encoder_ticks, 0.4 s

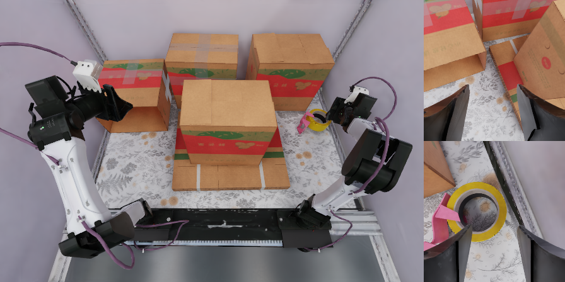R joints -29 99 62 3 -8 -2, 428 -505 120, 78 -24 -58, -34 -94 -6, 57. L joints 25 66 88 -53 44 17, 293 325 381, 85 -36 -39, -35 -93 10, 58. Camera -113 29 855, 49 2 -87, 0 -100 -2
1720,3179,2748,2077,1956,2020,57,2335,2798,3045,1440,2546,2244,58

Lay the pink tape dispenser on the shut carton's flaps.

1733,3209,2715,2158,1988,2006,58,2335,2798,3045,1440,2549,2244,58
